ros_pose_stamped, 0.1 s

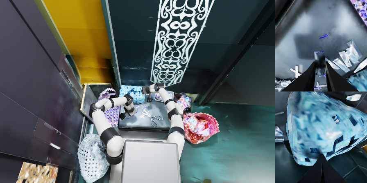R 576 28 113, 26 58 -77, -41 79 45, 0. L 375 112 61, 0 -1 -100, 69 73 -1, 18. Camera -149 21 1340, 51 3 -86, 6 -100 0
right_pose: {position: {x: 0.5765, y: 0.0279, z: 0.1132}, orientation: {x: -0.164, y: 0.927, z: 0.278, w: 0.192}}
right_gripper: {position: 0.0000}
left_pose: {position: {x: 0.3746, y: 0.1117, z: 0.0609}, orientation: {x: 0.369, y: 0.929, z: -0.004, w: 0.000}}
left_gripper: {position: 0.0180}

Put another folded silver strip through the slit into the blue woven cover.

right_pose: {position: {x: 0.5765, y: 0.0279, z: 0.1133}, orientation: {x: -0.164, y: 0.927, z: 0.278, w: 0.192}}
left_pose: {position: {x: 0.3755, y: 0.1142, z: 0.0650}, orientation: {x: 0.367, y: 0.930, z: 0.001, w: 0.002}}
left_gripper: {position: 0.0139}
